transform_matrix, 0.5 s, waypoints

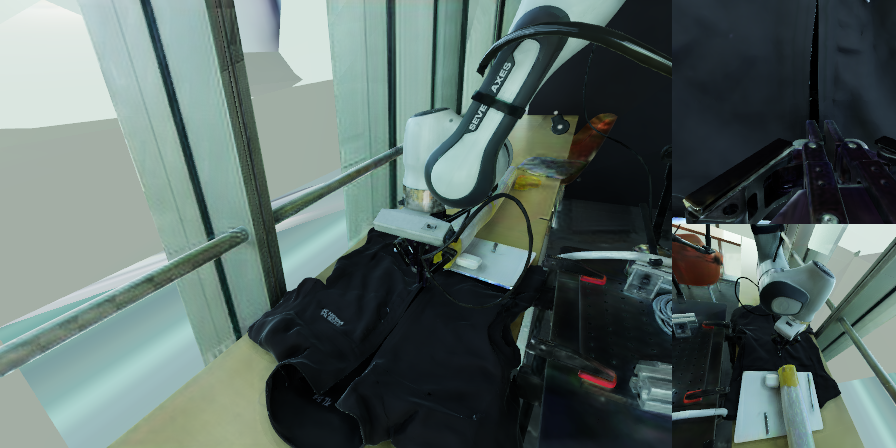R 566 41 53, 0 0 -100, 100 -2 0, 10. Camera 339 608 474, 57 -71 -42, -80 -60 -8
matrix: 0.017 1.000 0.001 0.566 1.000 -0.017 0.001 0.041 0.001 0.001 -1.000 0.053; gripper: 0.010

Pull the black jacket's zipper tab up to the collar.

matrix: 0.019 1.000 -0.007 0.566 1.000 -0.019 -0.001 0.118 -0.001 -0.007 -1.000 0.056; gripper: 0.000
